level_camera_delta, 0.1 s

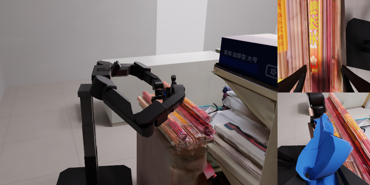R 206 568 1502, -8 52 85, 100 1 9, 29. L 161 759 1746, 11 94 -33, -96 0 -29, 65. Base. Camera 516, 0 34 94, 100 0 0

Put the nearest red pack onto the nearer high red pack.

R500500500500500500471 L500507500500500500501 B500500500
